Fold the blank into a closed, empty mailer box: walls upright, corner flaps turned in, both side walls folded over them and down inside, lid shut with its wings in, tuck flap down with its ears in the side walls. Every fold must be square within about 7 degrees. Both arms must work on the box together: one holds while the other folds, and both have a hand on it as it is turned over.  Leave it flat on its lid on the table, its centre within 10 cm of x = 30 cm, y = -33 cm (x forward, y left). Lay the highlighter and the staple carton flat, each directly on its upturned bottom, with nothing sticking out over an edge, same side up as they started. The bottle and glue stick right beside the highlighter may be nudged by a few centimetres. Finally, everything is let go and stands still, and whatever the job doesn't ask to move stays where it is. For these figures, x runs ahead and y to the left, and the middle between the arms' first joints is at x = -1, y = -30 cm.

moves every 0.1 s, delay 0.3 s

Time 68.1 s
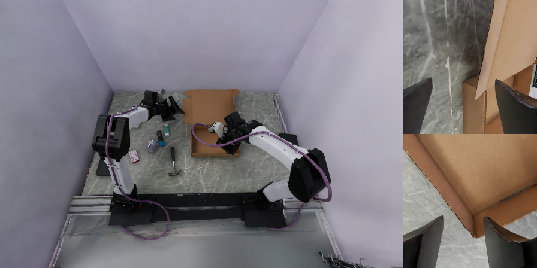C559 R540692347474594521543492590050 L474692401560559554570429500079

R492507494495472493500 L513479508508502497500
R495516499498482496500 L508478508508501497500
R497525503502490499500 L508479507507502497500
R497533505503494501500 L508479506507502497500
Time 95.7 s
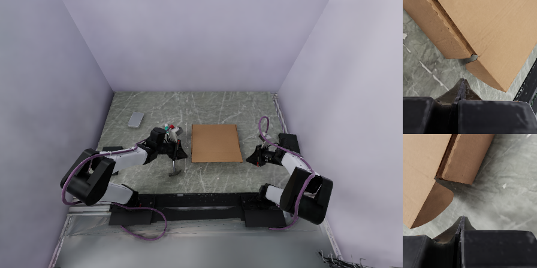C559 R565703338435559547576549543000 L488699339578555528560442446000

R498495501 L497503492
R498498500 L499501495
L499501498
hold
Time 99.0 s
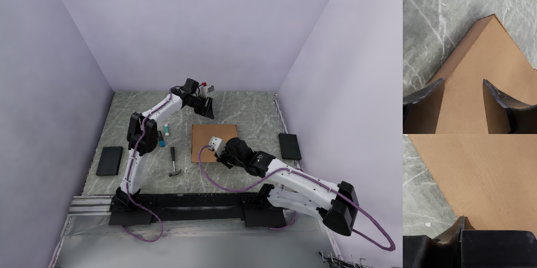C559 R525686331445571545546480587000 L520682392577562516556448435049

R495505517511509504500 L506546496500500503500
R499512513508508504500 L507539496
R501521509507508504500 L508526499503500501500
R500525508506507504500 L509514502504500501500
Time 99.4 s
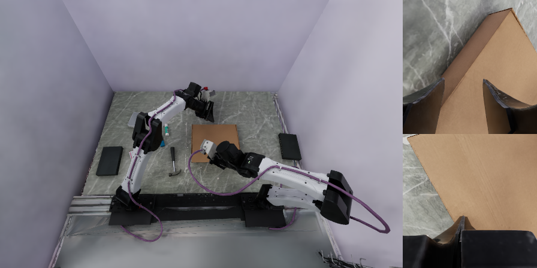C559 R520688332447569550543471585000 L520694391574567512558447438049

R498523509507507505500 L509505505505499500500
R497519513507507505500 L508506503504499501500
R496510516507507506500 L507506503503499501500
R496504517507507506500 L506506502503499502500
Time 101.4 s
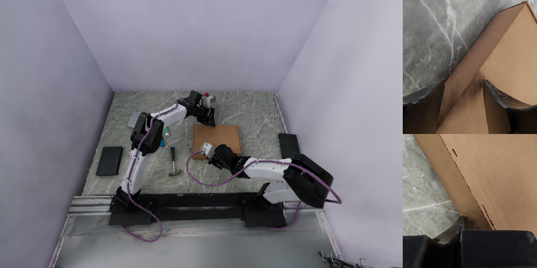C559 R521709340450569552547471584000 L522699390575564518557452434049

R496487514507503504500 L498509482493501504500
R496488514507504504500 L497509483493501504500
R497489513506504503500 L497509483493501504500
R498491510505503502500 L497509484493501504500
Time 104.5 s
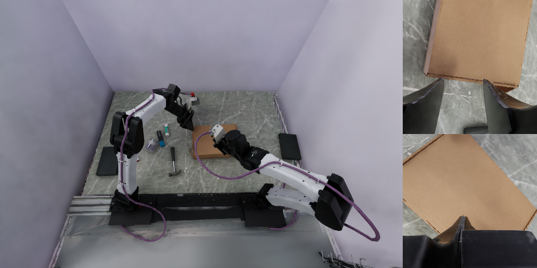C559 R526679352451553570565469569000 L493685374577562490520461410050

R511542490475495513500 L495498458524528483500
R501536482478493511500 L500500461524527482500
R492531474481491508500 L503502463524526482500
R485527468483489506500 L506496479519519484500
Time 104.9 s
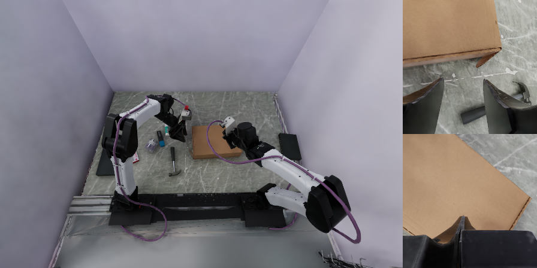C559 R537683361453555569574482565000 L485689355576558472484474405050

R486527467484489504500 L507490496515511487500
R488528467483490503500 L507484512512504488500
R489528467483490503500 L506483514508500490500
R491527469484491502500 L505483514507499491500
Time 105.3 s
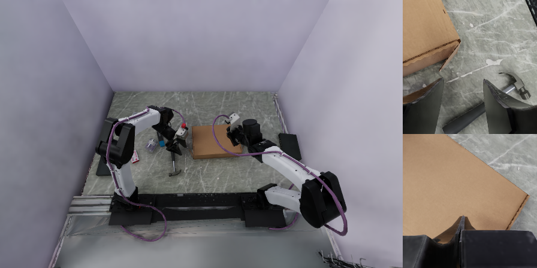C559 R538684363450554568575488565000 L485694342573556461460488409050

R493523472486493501500 L506483513505498491500
R495516479489495500500 L505485513505498492500
R497510486493496500500 L503488512504498494500
R499505492496498500500 L502492511503498497500
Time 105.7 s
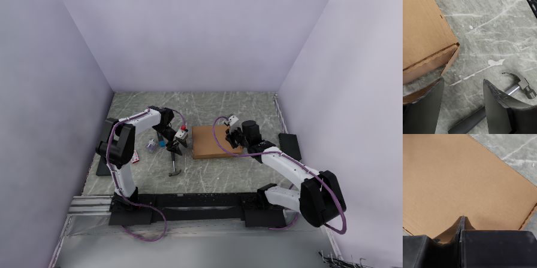C559 R537688359446557562573493569000 L485693343574555461458492410050

R501502497 L501496507
L501499503
R502500501
R501499502
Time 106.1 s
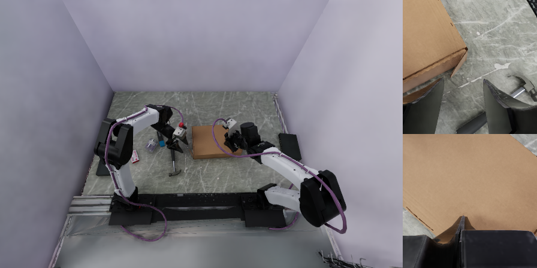C559 R535691355444562555569499572000 L486690345577552464459497409050

R501499502
R501498502
R501498502
R500498502
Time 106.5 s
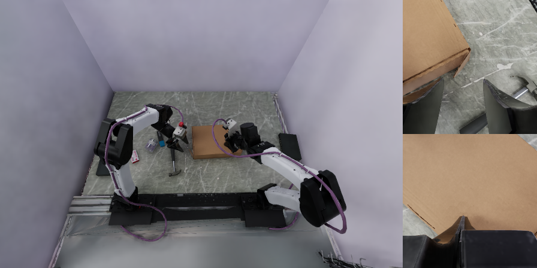C559 R535691354443562554569500572000 L486689346578552464459499409050

R500498502
R501498502
R501498502
R501498502
R500498502
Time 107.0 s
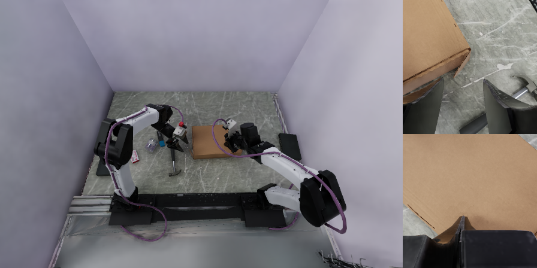C559 R535691354443562554569500572000 L486689346578552464459498409050

R500497502
R500497502
R500498502
R499502502501497500500 L501508494501500501521
R499507502501495500500 L503514489502499501521
R500512501501492500500 L503523488501499501516
R500517500500491500500 L503528491
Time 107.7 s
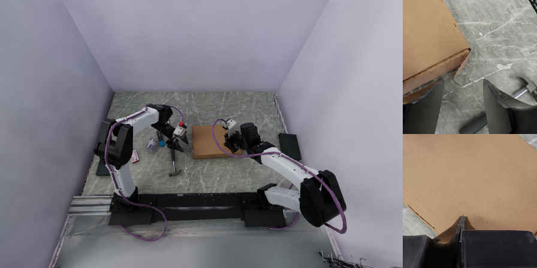C559 R535691354443562554569500572000 L486689346578552465460498409055

R499515499500491500500 L503523498
R497510499500493501500 L502524500
R496505499500494501500 L502525499
R496505499500496501500 L501527496
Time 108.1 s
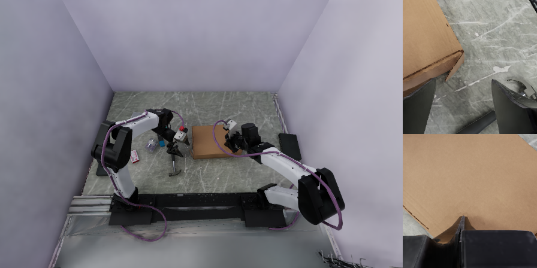C559 R536694355442561553567499574000 L487693343578552466460499408070

R497506499499497501500 L500524495497500502500
R498507498498497500500 L501524494496500502500
R498507498498497500500 L502524493496500503500
R498507498498497500500 L503524492496500503500
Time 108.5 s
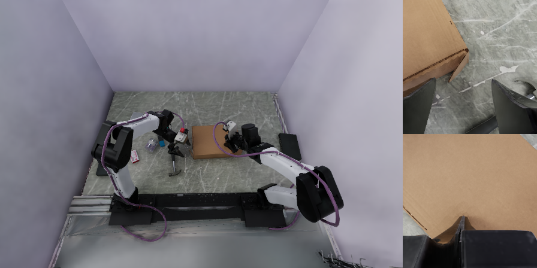C559 R536694355440560553564498576000 L488696344579553468461503408070

R498507498498497500500 L504525492495500503500
R499509497498498500500 L501523493495500503500
R499509497 L500520495496500503500
R500507498 L498518495496500503500
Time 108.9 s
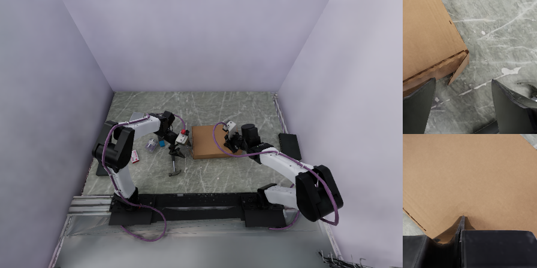C559 R535695355440560552564498577000 L489697343579553468461503408070

R500507497 L498517494495500503500
R500507497497499500500 L497517493495500503500
R500507496497498500500 L497517493495500503500
R500507496497498500500 L498516493496501502500
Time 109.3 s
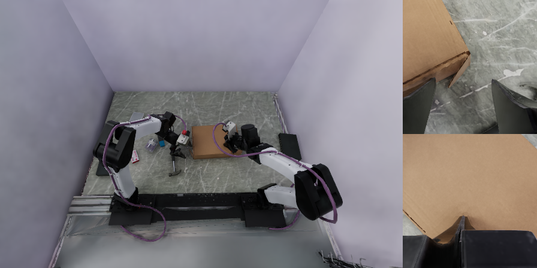C559 R535696356439560552564497577000 L490699344579553469461503408070

R501507496497499499500 L499510496
R501507496497499499500 L500504499
R502507496497500499500
R502506495497500499500
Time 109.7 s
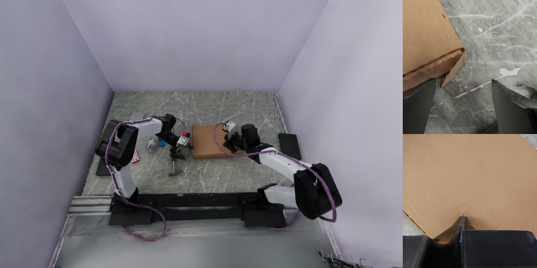C559 R535696356438559552563498578000 L489702342578553466461499408070

R502506495497500499500
R502506495497500498500
R502506495497500498500
R502506495497500498500
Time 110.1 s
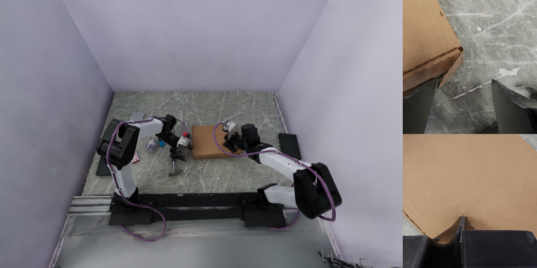C559 R535696356437558552563498578000 L489703342578553466461498408070

R502506496497500498500 L501499500500499500460
R502506496497500499500 L502500499500498500460
R502506495497500498500 L503501498500497500460
R502506495497500499500 L504500497500497500474
R502506495497500498500 L505498499500496499479
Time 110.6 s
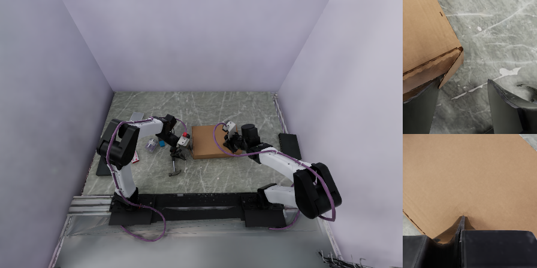C559 R535696356437558552562498578000 L489703342578553466461499408032

R502506496497500498500 L506495501501496499490
R502506496497501498500 L506494501501496499500
R502506496497501498500 L507492502502496499500
R502506496497501499500 L506491502502496499500
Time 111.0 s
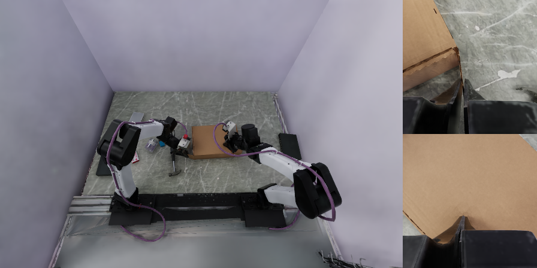C559 R535696356437558552562498578000 L490706340578553467463497407005

R502506496497501499500 L504491503502497499500
R503506496497501498500 L502491501494492499500
R502506496497501498500 L502491498487487500500
R502506496497501499500 L502491494480482501500
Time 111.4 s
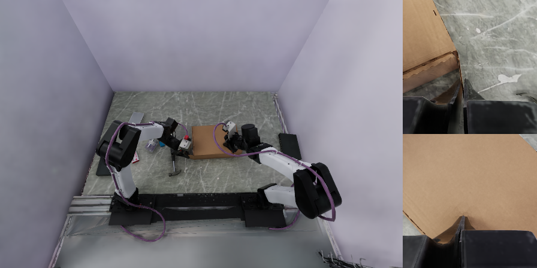C559 R535696356437558552562498578000 L491707340579553468464497407005

R502506495497501499500 L503489493476479500500
R502506496497501498500 L505485494475478500500
R502506496497501499500 L506483496474478501500
R502506496497501499500 L506481497473478501500
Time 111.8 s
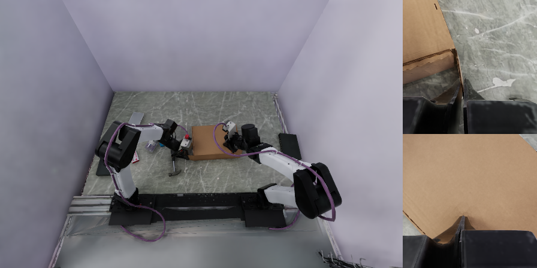C559 R535696356437558552562498578000 L490708338580553471474485404005

R503506496497501499500 L506481497473478502500
R502506495497501498500 L506480496472480503500
R502506495497501498500 L506479497472481504500
R502506496497501498500 L506480498472482504500
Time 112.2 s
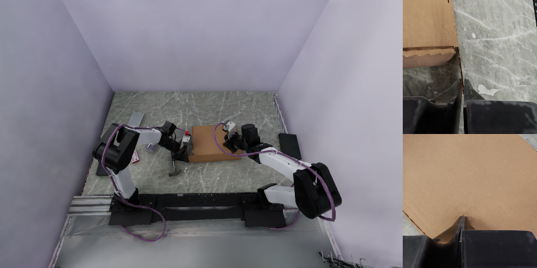C559 R535696356437558552562498578000 L491708335582551475495462408005

R503506496497501499500 L506480498472482505500
R503506496497501499500 L505481500480486503500
R503506496497501498500 L505483503488491500500
R502506495497501498500 L505484505495495499500
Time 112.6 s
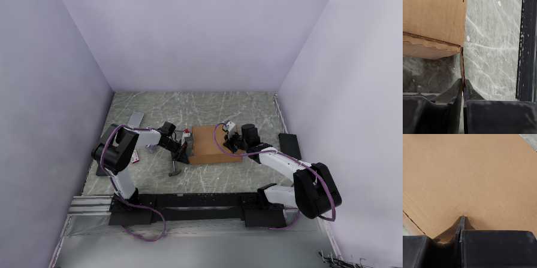C559 R535696356437558552562498578000 L491706332583551476517437425005

R502506496497501499500 L504485506499497498500
R502506496497501499500 L504486506500498497500
R503506496497501498500 L504486506501498497500
R502506495497501498500 L504487506502499497500
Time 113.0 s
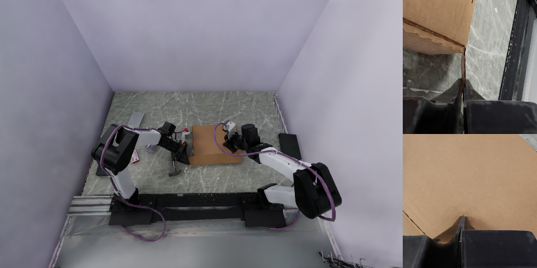C559 R535696356437558552562498578000 L491705331583551476524429433005

R502506496497501499500 L504489506502499497500
R502506496497501499500 L503493505502500497500
R503506496497501498500 L502497502
R502506496497501498500
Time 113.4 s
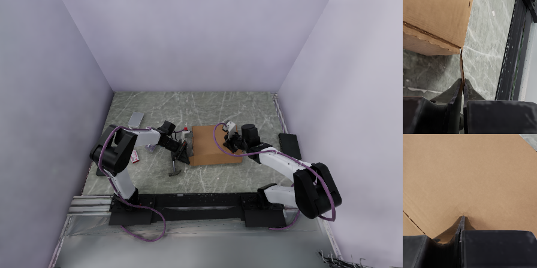C559 R535696356437558552562498578000 L492703332583550477524429434005

R502506495497501498500
R502506495497501498500
R503506496497501499500
R503506496497501499500
R503506496497501499500
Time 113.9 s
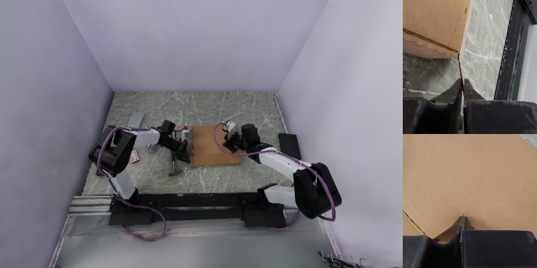C559 R535696356437558552562498578000 L492702332584549477524429434005

R502506495497501498500
R502506496497501499500
R502506496497501499500
R503506496497501498500
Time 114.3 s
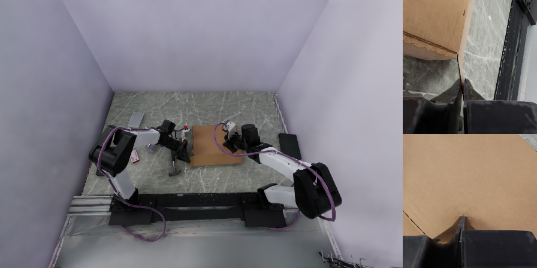C559 R535696356437558552562498578000 L492702333585548478523429433005

R502506495497501498500 L499500500493496502500
R502506495497501499500 L498498499486491503500
R502506496497501499500 L498496499480487504500
R503506496497501499500 L498496499477485504500
R502506495497501498500 L498496497475484504500
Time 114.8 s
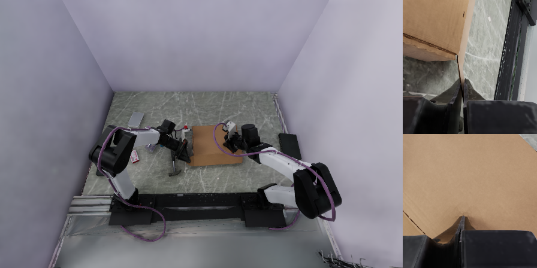C559 R535696356437558552562498578000 L492701333585548478523428434005

R502506495497501498500 L498496494474484504500
R502506495497501498500 L497496492473483503500
R503506496497501499500 L497495491473483503500
R503506496497501499500 L497494492474484502500
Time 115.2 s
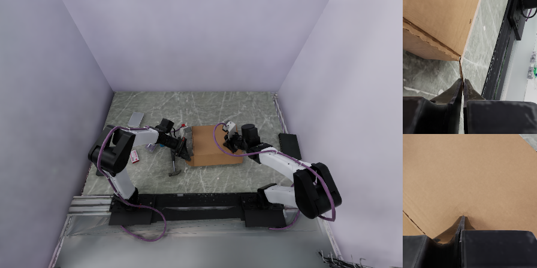C559 R535696356437558552562498578000 L493699335587546481532419451005

R503506496497501499500 L498493493474485501500
R502506496497500499500 L498494493474486501500
R502506496497501498500 L498493493473486501500
R502506496497501498500 L499494493480490500500
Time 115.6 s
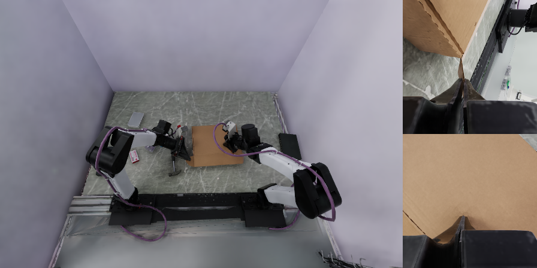C559 R534696356437558552562498578000 L492697335589543486540411478005

R502506496497501499500 L499496492486494500500
R503506496497501499500 L489493493491497500500
R502506496497500499500 L479490494494499500500
R502506495497500499500 L470486495495500500500
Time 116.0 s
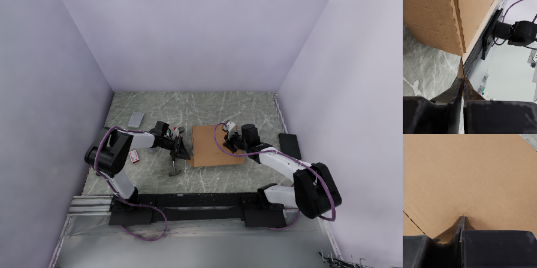C559 R534696356437558552562498578000 L492696335590541489542409498005

R502506496497500498500 L466486496497500501500
R502506496497501499500 L476485494506501505500
R502506496497501499500 L486485488514501508500
R502506496497501499500 L496485487521501511500
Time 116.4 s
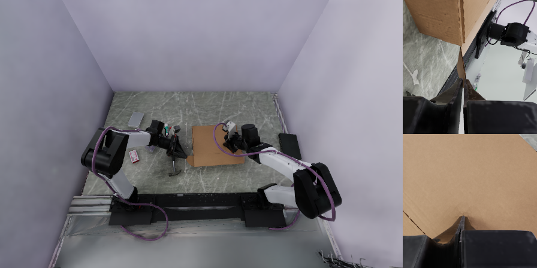C559 R534696356437558552562498578000 L486693337591540491540408502005

R502506496497500498500 L499491490525499514500
R502506496497500498500 L505505491524498516500
R502506496497500498500 L509516495524496517500
R502506496497501499500 L512521500525494517500
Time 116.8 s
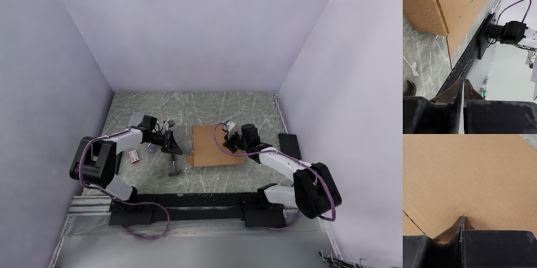C559 R534696356437558552562498578000 L483684337591541498541410487005

R502506496497501499500 L513521504527492516500
R502506496497501499500 L512518509529491515500
R502506496497500498500 L512515513530490514500
R502506496497500498500 L506513515522490511500
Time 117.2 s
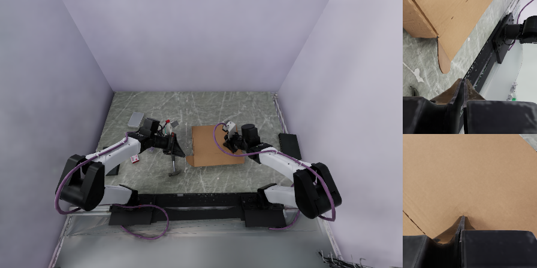C559 R534696356437558552562498578000 L487683333587549508548421463005

R502506496497501498500 L500512516514490509500
R502506496497501499500 L495512515507490507500
R502506496497501499500 L493513511504492506500
R503506496497501499500 L494512507502493505500
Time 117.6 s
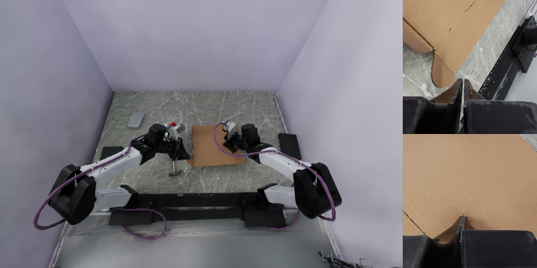C559 R534696356437558552562498578000 L493684332582552522555437445005

R502506496497500499500 L494512505501494505500
R502506496497500498500 L495511504501495504500
R502506496497500498500 L497507504501496503500
R502506496497501499500 L499503502
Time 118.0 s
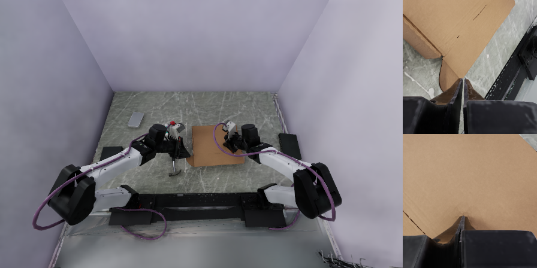C559 R534696356437558552562498578000 L492685334580553527558440446005

R502506496497501499500
R502506496497501499500
R502506496497500498500
R502506496497500498500
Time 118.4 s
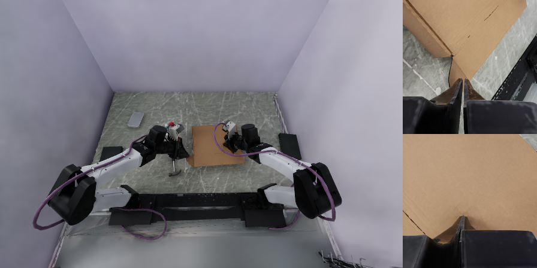C559 R534696356437558552562498578000 L490687336577556531563442448005

R502506496497500498500
R502494495497501499500 L499508495499501499495
R502482495497501499500 L498516492499502500495
R513478492493503502500 L494520492
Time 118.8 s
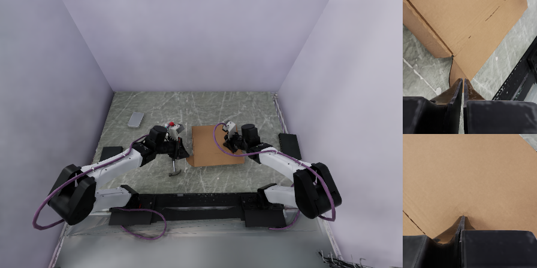C559 R534696356437558552562498578000 L490687336577556531563442448005

R524475491490506507500 L493518496
R534474492489508513500 L494517501
R536474493489509517500 L495519504
R521473496494505516500 L496517504
